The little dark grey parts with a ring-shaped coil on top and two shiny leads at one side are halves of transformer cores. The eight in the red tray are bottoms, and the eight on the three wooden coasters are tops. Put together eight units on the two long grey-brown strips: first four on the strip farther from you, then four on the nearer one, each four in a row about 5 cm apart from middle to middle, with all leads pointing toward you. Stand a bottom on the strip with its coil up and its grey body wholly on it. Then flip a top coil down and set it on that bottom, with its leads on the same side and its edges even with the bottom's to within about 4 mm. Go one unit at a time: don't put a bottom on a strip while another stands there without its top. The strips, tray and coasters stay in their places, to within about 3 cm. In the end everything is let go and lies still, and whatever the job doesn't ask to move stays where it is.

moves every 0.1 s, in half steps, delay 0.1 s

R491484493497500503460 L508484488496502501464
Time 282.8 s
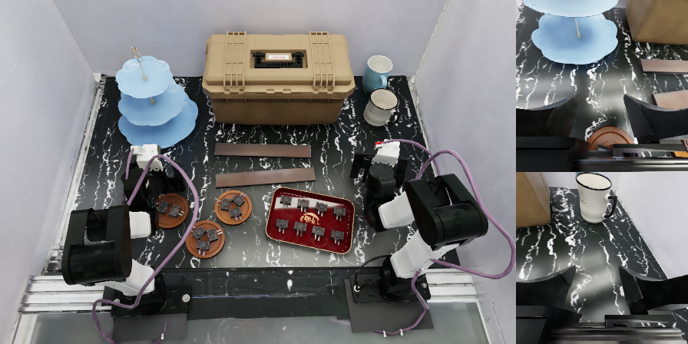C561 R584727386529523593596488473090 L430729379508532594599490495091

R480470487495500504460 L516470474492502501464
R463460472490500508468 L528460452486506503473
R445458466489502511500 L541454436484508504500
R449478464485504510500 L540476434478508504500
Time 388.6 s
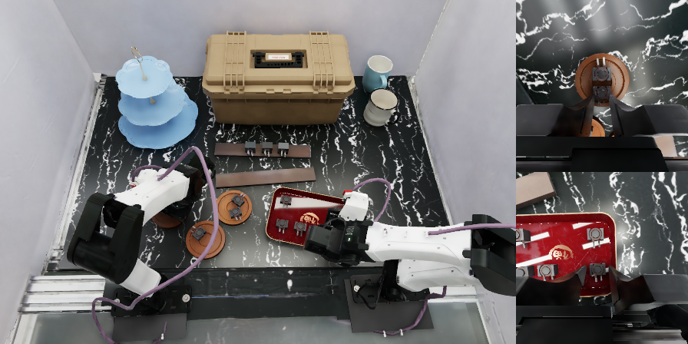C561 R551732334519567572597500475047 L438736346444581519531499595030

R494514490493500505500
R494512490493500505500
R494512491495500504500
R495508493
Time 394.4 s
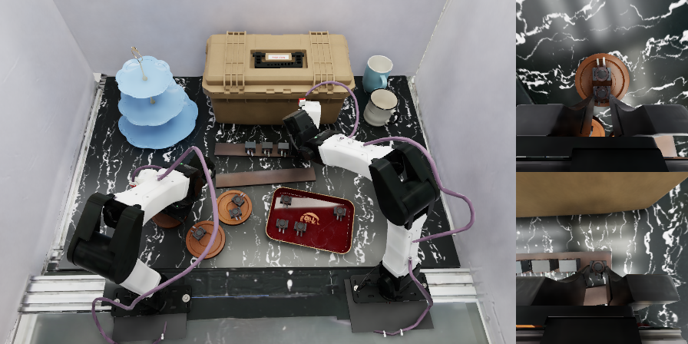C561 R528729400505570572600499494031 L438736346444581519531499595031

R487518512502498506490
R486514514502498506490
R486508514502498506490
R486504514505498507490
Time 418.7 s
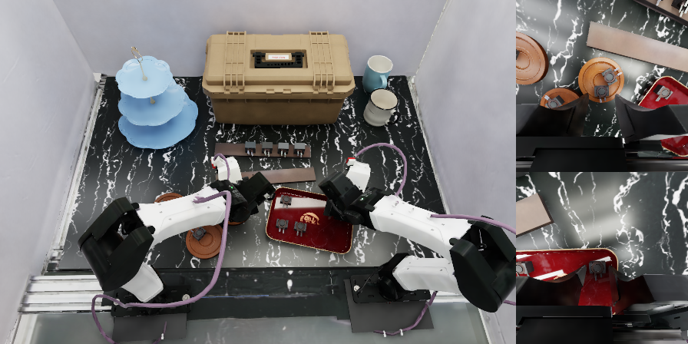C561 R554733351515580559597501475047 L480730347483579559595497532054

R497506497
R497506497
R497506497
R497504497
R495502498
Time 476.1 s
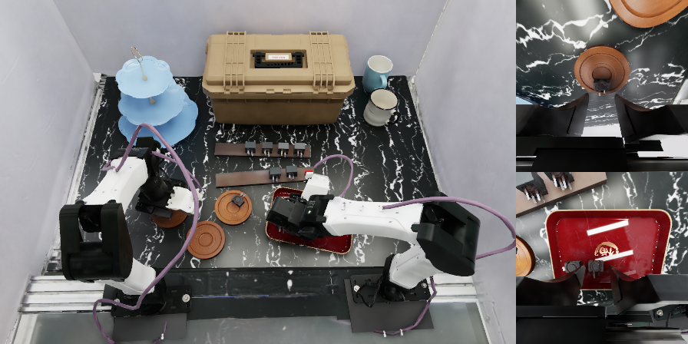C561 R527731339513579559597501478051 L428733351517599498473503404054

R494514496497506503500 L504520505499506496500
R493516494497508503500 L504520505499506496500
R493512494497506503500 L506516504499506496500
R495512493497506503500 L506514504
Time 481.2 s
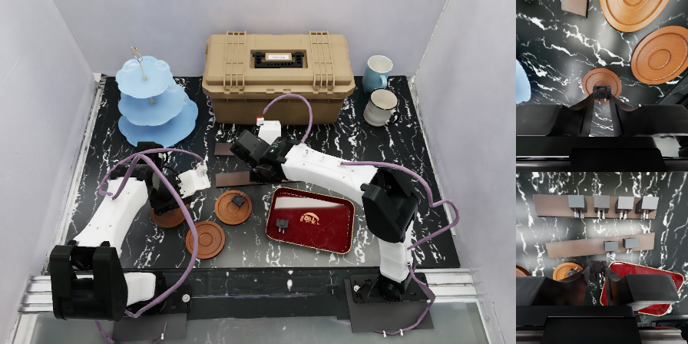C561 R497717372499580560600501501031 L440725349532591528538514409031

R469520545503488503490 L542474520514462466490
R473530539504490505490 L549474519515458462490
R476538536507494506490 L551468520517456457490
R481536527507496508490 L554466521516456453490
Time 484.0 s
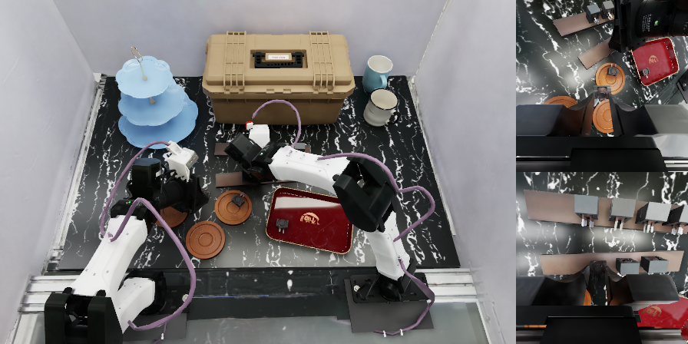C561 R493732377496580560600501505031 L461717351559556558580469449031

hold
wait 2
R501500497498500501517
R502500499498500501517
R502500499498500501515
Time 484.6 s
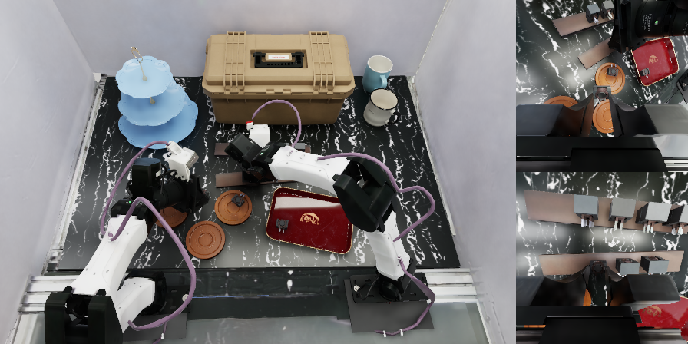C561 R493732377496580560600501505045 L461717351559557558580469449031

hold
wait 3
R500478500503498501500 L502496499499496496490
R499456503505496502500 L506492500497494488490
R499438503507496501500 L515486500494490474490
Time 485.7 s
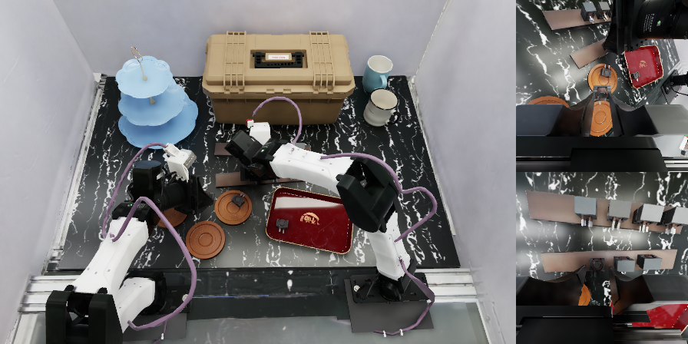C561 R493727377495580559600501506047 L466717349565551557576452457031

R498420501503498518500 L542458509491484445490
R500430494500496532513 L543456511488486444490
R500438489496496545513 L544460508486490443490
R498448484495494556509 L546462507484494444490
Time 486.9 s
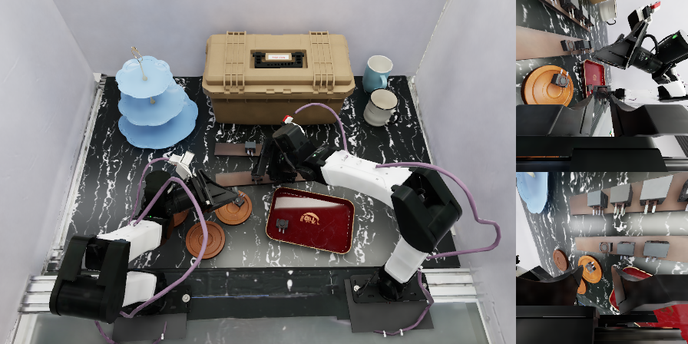C561 R499715370449571549582558502059 L485712349585518550525403493031

R465426488500494575500 L533456502481510452490
R466422490500494575500 L524456501488510460490
R468420489503492577500 L519460499493508466490
R471418488503492577500 L508462499499504477490
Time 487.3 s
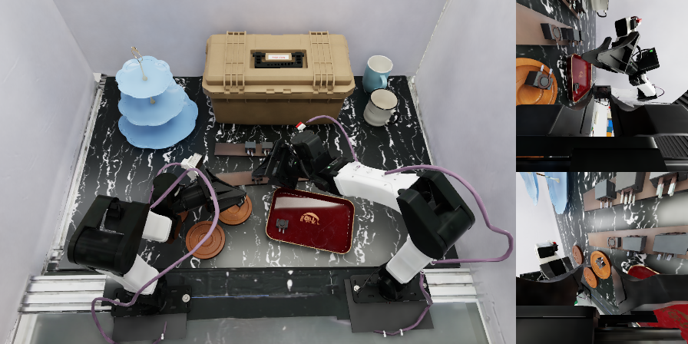C561 R500714368432557546563578497059 L490710349590509543507400506031

R473416487505492576500 L504464499504502483490
R473412487505492578500 L500470500507500491490
R476412488505492578500 L498478501506498493490
R478422489505492576500 L499486503505498496490
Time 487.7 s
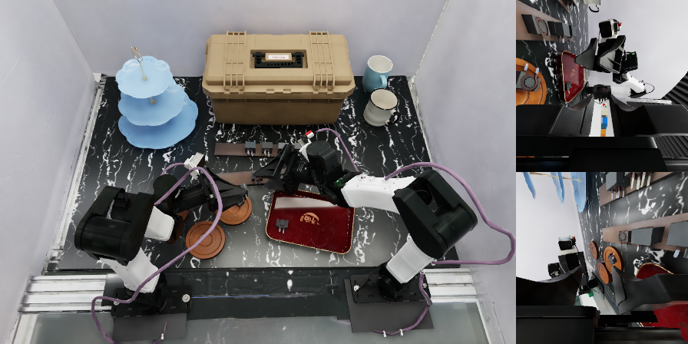C561 R500710365418537544538592493059 L491707348591504542501400506031

R482430488502492575500 L497488503505496496490
R483432485505492565500 L499492503
R483430483508492557500 L499496503
R480426482513494544500
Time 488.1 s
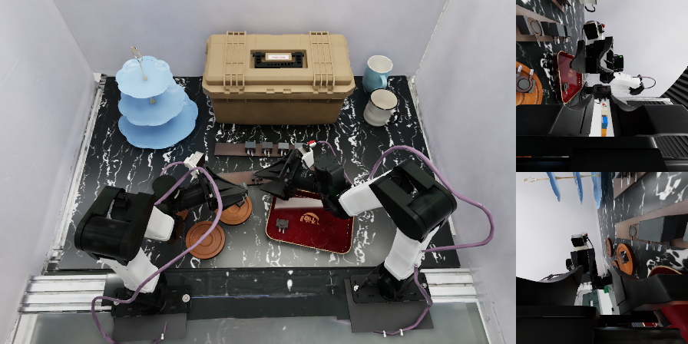C561 R500709364412518543514598487059 L491705348591501542499400503031

R477434481515494533500 L500504504
R477446479513496521500 L500504504
R475460476510496515500 L499504503
R474472474508496510500
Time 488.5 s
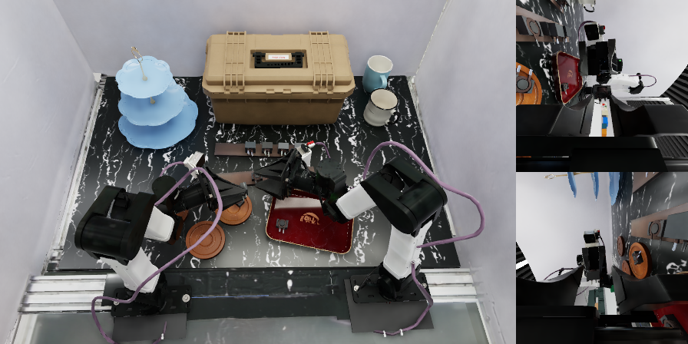C561 R498704362409507542504599490059 L491706348591501542499400503031

R476474477507496508500
R480476482507498508500
R481476484507498508500
R481476486507498508500
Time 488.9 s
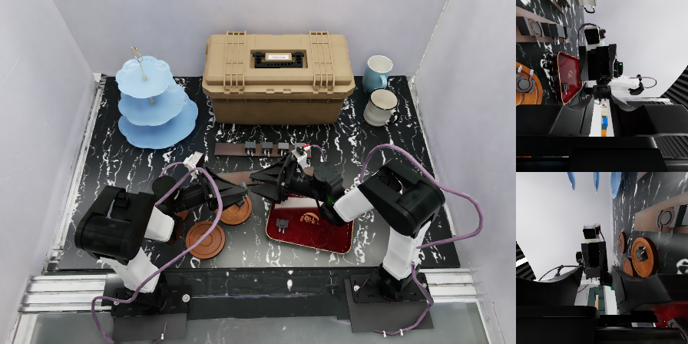C561 R495704359409507540504599490059 L491706349590501543499400503031

R481476484507498508500
R484476487507498508500
R482474488507500508500
R482474488507498508500
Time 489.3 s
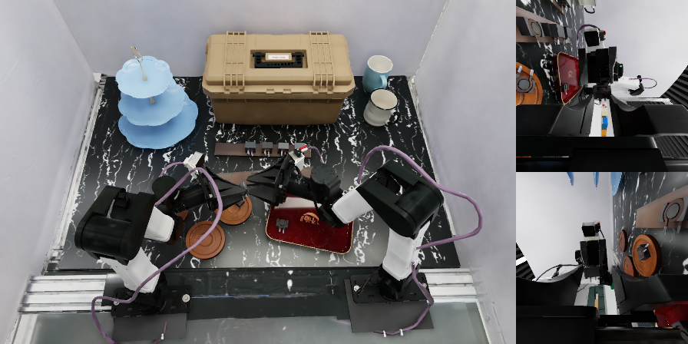C561 R494704357408507539504599490059 L491706349590501543499400503031

R482474488507498508500
R486474493507500508500
R490474496507500508500
R490474497507500508500
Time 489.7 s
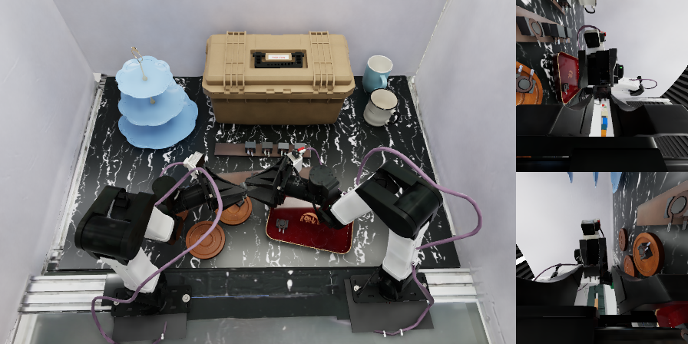C561 R493704356408507538504599490059 L491706349590501543499400504031

R492474497507500508500
R492474497507500508500
R492476497507500508500
R494478500506500509500
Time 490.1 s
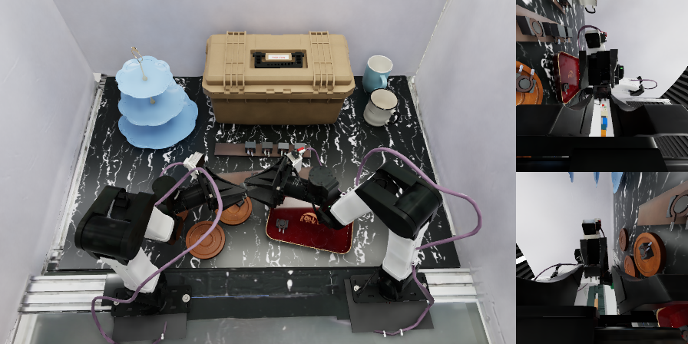C561 R492703355408506538503600491059 L491706349590501543499400504031

R496482501505500507500
R497488503
R499494503
R499498503
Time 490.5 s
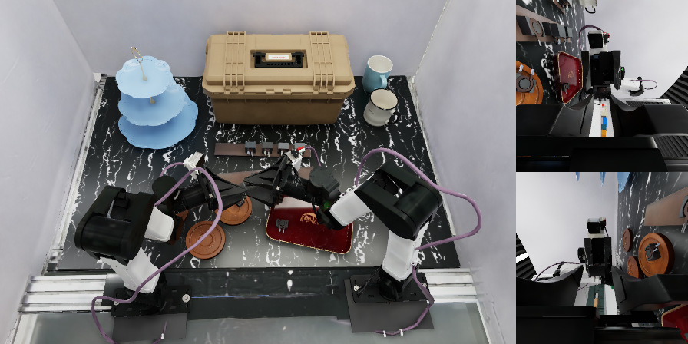C561 R492701355408502538500600494059 L491706349590501543499400504031

hold
hold
hold
hold
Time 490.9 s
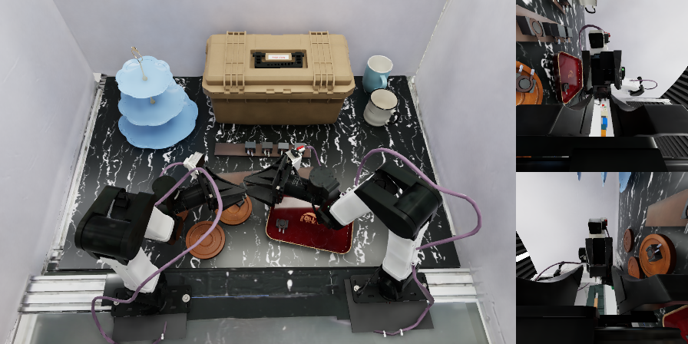C561 R492701355408502538499600494059 L491706349590501543499400504031

hold
hold
R500504500499500498461
R500504500499500498461
R500504500499500498472
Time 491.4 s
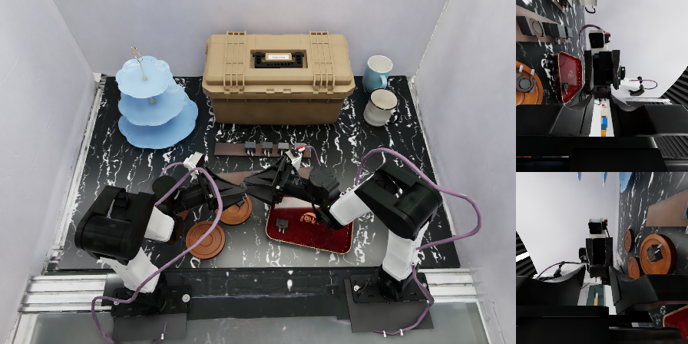C561 R492701355408502538500600494031 L491706349590501543499400504031

R500502500499500498490
R500502500499500498490
R500502500499500498490
L500500500500500500519
L500500500500500500519
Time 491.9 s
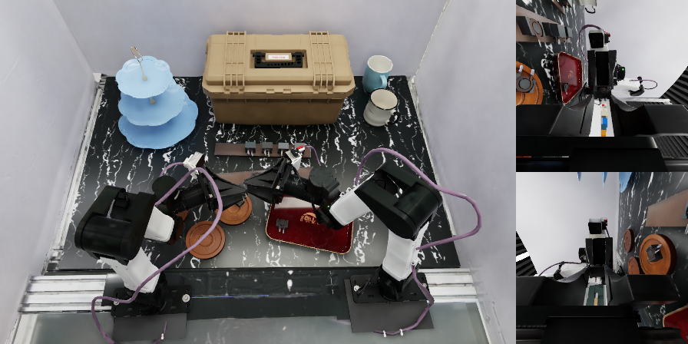C561 R492701355408502538500600494031 L491706349590501543499400504032

L500500500500500500517
hold
R500494500
R500494500
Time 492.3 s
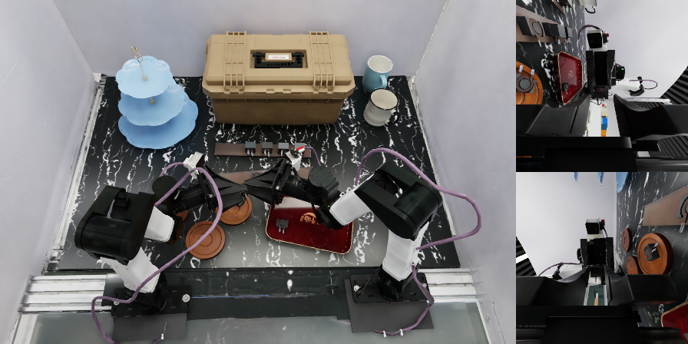C561 R492702355408504538501600492031 L491706349590501543499400504049

R500492500
R504494505
R511494511
R516494517
R521496520
R522496522504500494490
R517498517506498487490
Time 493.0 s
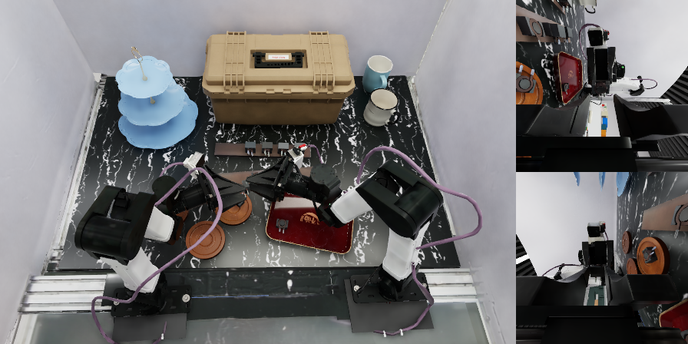C561 R494702359409504540501600493031 L491706349590501543499400504049

R512500514508496471490
R508502514510496460490
R507516517509498447490
R508534514506500439490
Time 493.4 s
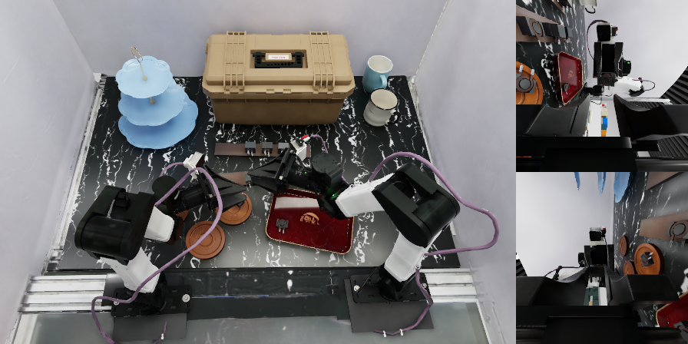C561 R494696361409511541512599500031 L491706349590501543499400504049

R510558515503502432490
R516570517500504429490
R517570517501506428490
R518564512502504430490
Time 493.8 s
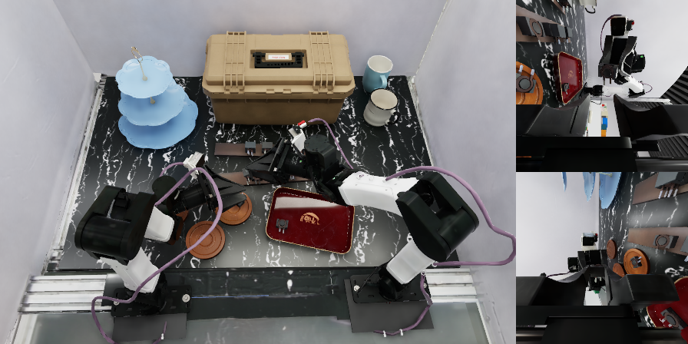C561 R493699366416533543538592503031 L491706349590501543499400504049

R516558509505504431490
R519552510507502431490
R520554513507504431490
R522560513504504429490
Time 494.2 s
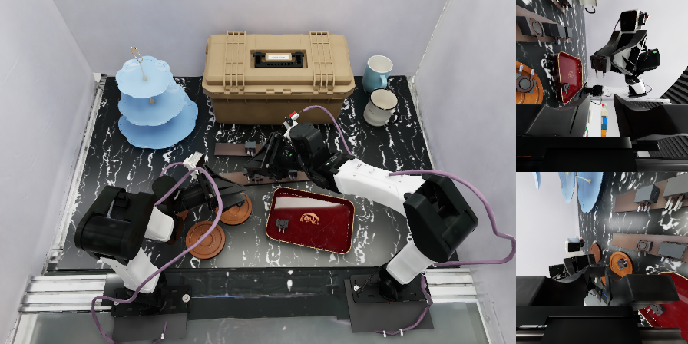C561 R491699368428551547561579508031 L491706349590501543499400504049

R525574514502506426490
R527580513502506426490
R529574512502506426490
R532568515503506428490
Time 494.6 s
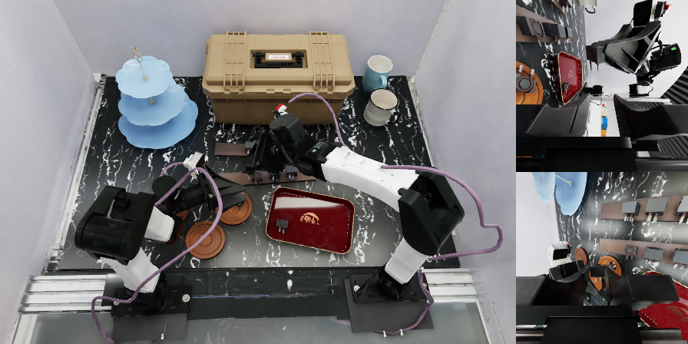C561 R490704372445566551581558510031 L491706349590501543499400504049

R532564515505506427490
R535562516505506427490
R536562514505506427490
R537558511507506426490
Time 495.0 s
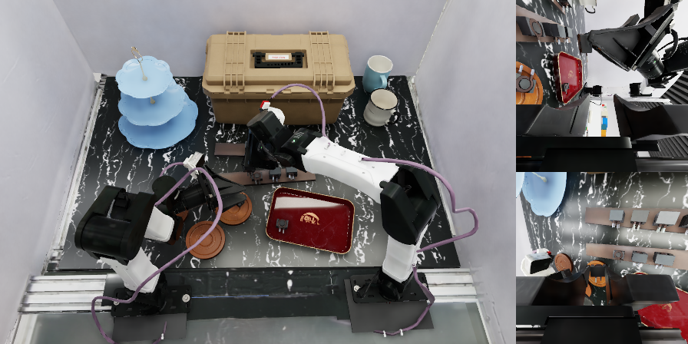C561 R489708375466576555593534511031 L491706349590501543499400504049

R539558506505506433490
R541558501503506443490
R540550497500506457490
R538546498498506468490
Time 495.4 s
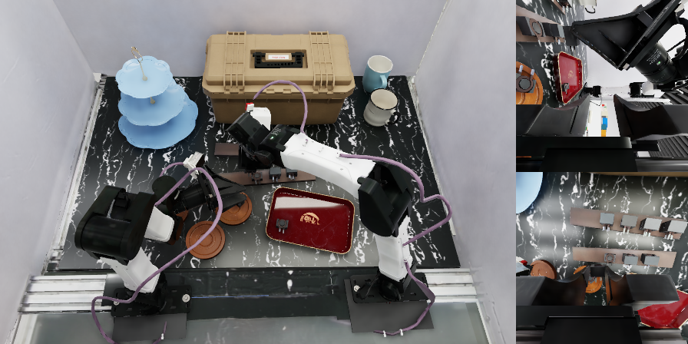C561 R490714376484580558599512511031 L491706349590501543499400504049

R530542499500504478490
R523540497500502483490
R520546496498502486490
R517552495498502486490
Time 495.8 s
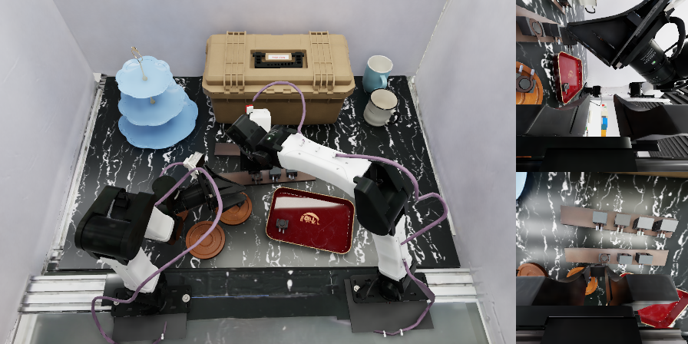C561 R491714377487580558599509510031 L491706349590501543499400504049

R517552495498502486490
R516546496498502486490
R516542496499502487490
R516542496497502488490
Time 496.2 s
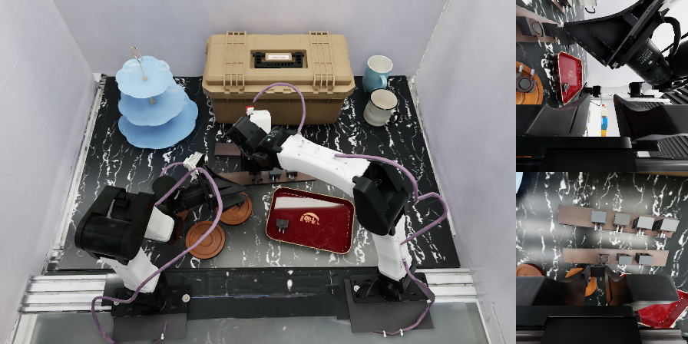C561 R491716377488580559599508510031 L491706349590501543499400504049

R515542494497502486490
R515540494497502486490
R515536494497500488490
R512526493498500490490
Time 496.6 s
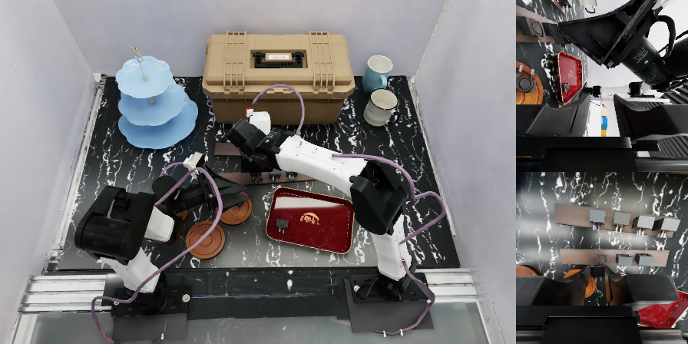C561 R492720376491581558599505509031 L491706349590501543499400504049

R507510497
R501496502
R499494503
R499496503
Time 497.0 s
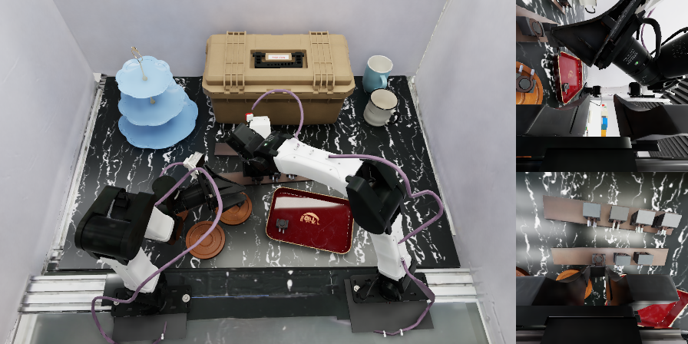C561 R493722376493581558600502509031 L491706349590501543499400504049

R498496501
R498496501
R498496501
R498496501
R498496501
R498496501
R498496501
R498502512503504501490
R499508518503506503490
R499508520505506502490
R500512522505506502490
R501514523505508502490
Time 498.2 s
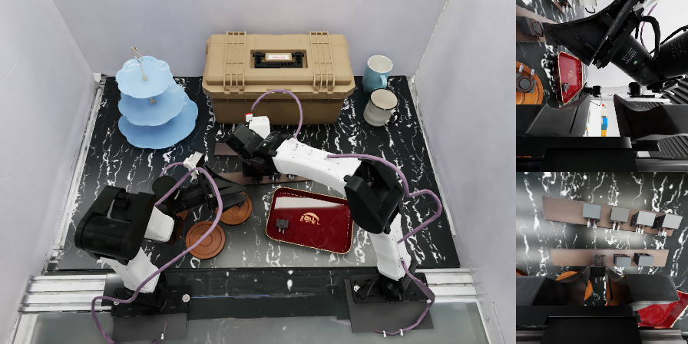C561 R493723377494581559600502509031 L491706349590501543499400504049

R503516523505508502490
R504518522503510501490
R505518517501508502490
R506516515501508502490
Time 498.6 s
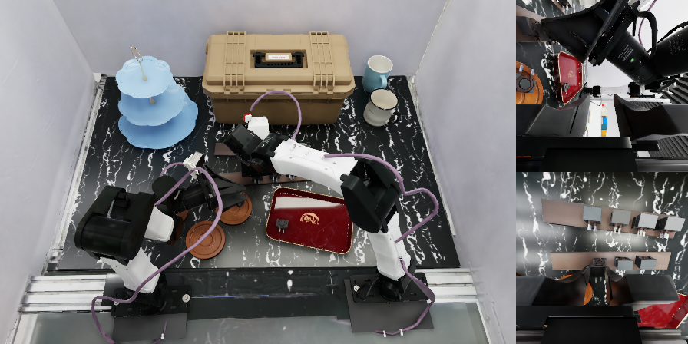C561 R493725378495580559600501508031 L491706349590501543499400504049

R503514514501508502490
R503508514501508504490
R505508513501508504490
R503504514501508504490
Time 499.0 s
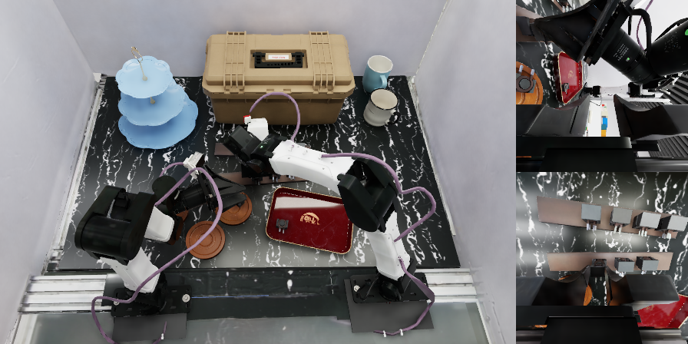C561 R493726378495581559600500508031 L491706349590501543499400504049

R503502512501508504490
R504502511501508504490
R504502511501508504490
R504502511501506504490
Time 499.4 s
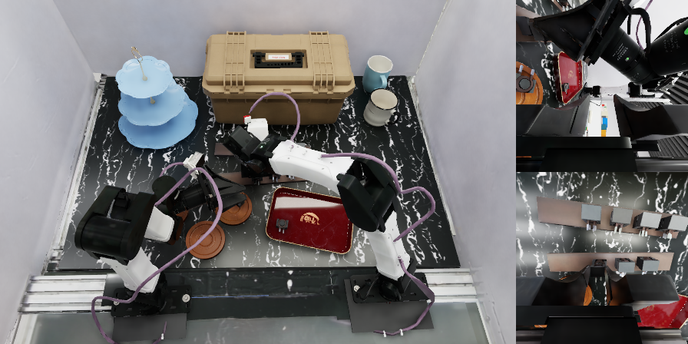C561 R492726378495580559600501507031 L491706349590501543499400504049

R504502509
R502502506
hold
R501504497
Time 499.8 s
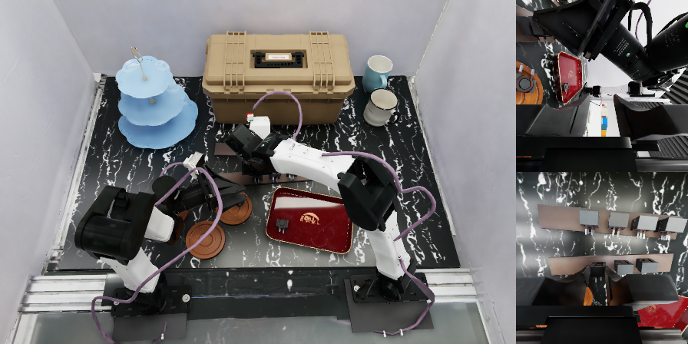C561 R493726380495580560600502505031 L491706349590501543499400504049

R501502497
R500502496
R500502496
R501502497
R504502499
R504502499
R503502497
R501502497499500498517
R501502497499500498517
R503502497499500498515
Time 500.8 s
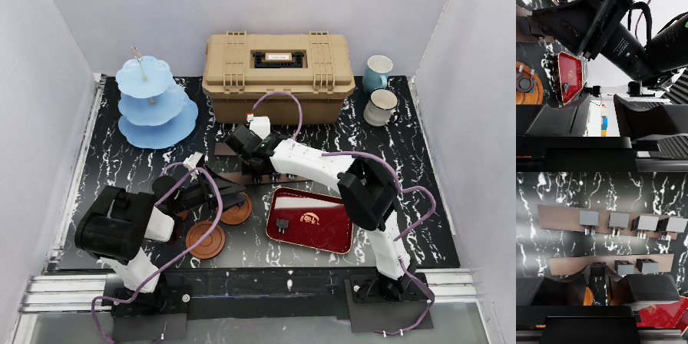C561 R493726380495580560600502505045 L491706349590501543499400504049

R504502499
R504502499
R504502499
hold
R502486499502498499500
R503470501503498501500
R503456501505498502500 L497498497
R501442502506498504500 L493498492
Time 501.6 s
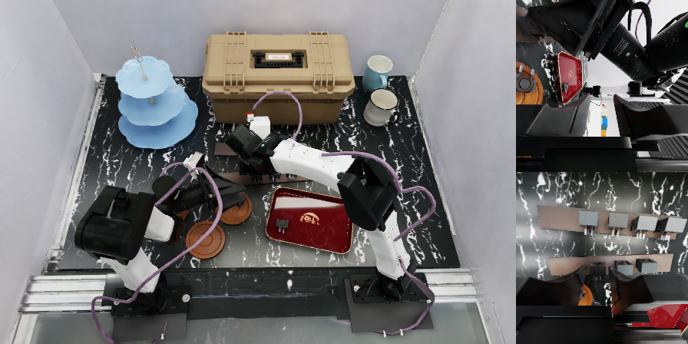C561 R493726380496580560600501504046 L491706349590501543499400504049

R499432503506496504500 L488498486
R498422505507498506500 L484498481
R499416496507500508500 L479496480504498505500
R504416483507502508500 L479496480508494510500
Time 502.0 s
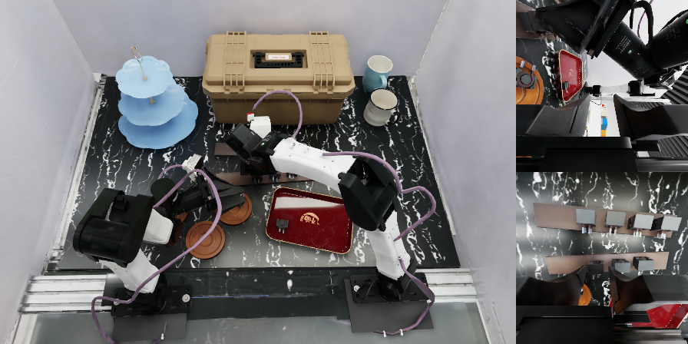C561 R494724380497580559600500504046 L489706347590502544499400505049

R517428457507506508506 L481500480513490521500
R527442433506512509506 L480508482516484528500
R523458435503510507500 L484518491510484526500
R524474426502510506500 L481532497503482529500
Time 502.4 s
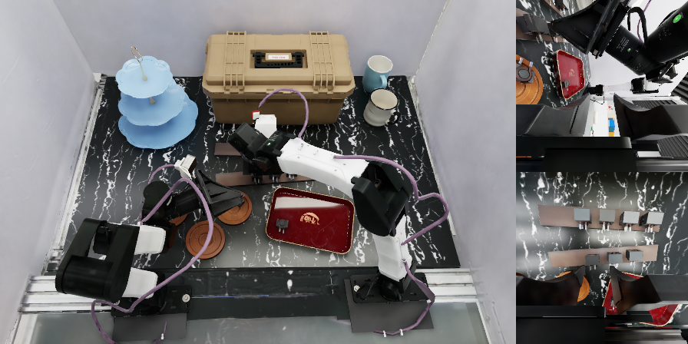C561 R498718373499580561600500501052 L487701343588502548507401491049

R525482428503512507500 L480544499497482531500
R536492417502514506500 L480544497499482535500
R534488413503514507500 L481536495503484535500
R531484416506516509500 L481540495502486538500
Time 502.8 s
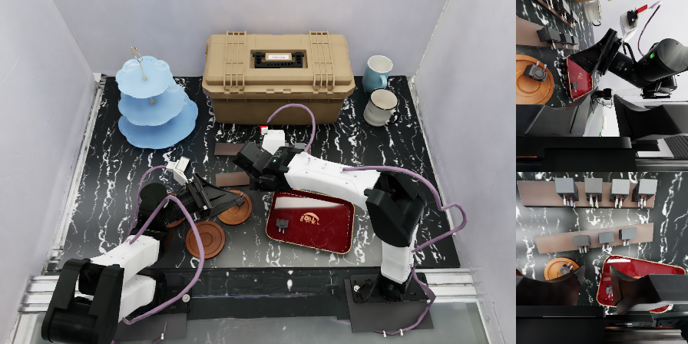C561 R504720362503580560600500496052 L484704343582511556520403489049

R534488417506516509500 L481540497500486539500
R536496419503516507500 L481534495504490542500
R535498426502516506500 L483524496506492541500
R530498436502516506500 L484518498507494538500
